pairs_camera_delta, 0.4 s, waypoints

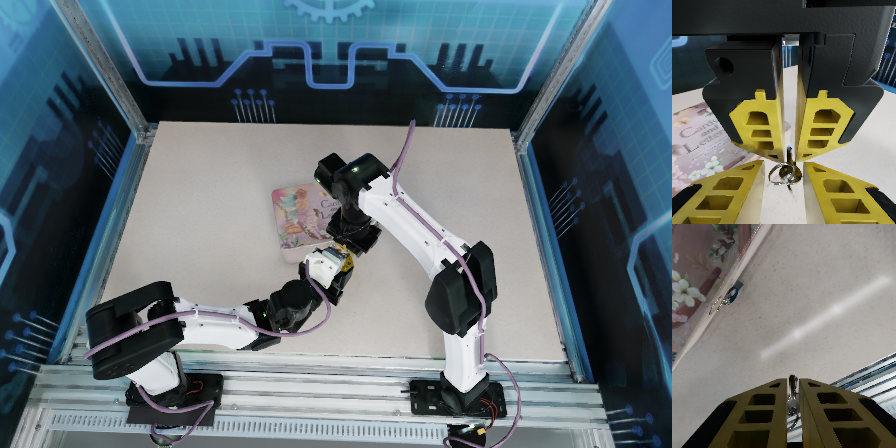R 32 55 888, -5 55 83, 80 52 -30, 6. L 14 72 884, 58 -61 54, 81 51 -29, 23. Camera 965, 0 -50 -87

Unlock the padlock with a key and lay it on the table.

R: position x=-1 y=+1 z=+0 rotation rx=-0.1 ry=-0.1 rz=+0.3 grip=-6 | L: position x=+3 y=+0 z=+1 rotation rx=+0.3 ry=+0.4 rz=+0.8 grip=-22
